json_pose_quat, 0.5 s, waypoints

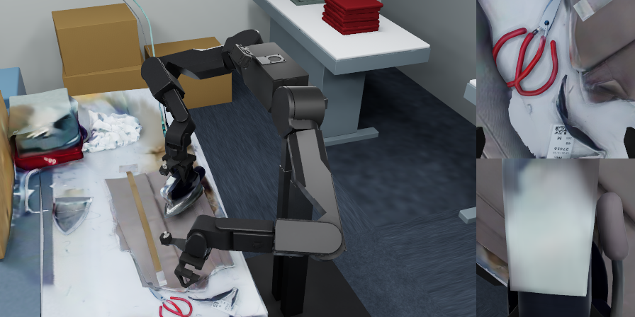R 390 -122 140, 0 2 -100, 69 -72 -1, 27. L 469 309 136, 19 -14 -97, -57 -82 1, 99. Base. Camera 682 1317 1219, -27 -78 -56, -94 33 0
{"right": {"position": [0.390, -0.122, 0.140], "rotation": [0.008, -0.928, -0.373, -0.005], "gripper": 0.027}, "left": {"position": [0.469, 0.309, 0.136], "rotation": [0.039, 0.948, -0.295, 0.115], "gripper": 0.099}, "base": [0.000, 0.000, 0.000]}

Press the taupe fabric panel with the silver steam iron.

{"right": {"position": [0.387, -0.185, 0.135], "rotation": [-0.003, -0.932, -0.363, -0.005], "gripper": 0.000}, "left": {"position": [0.469, 0.309, 0.135]}, "base": [0.000, 0.000, 0.001]}
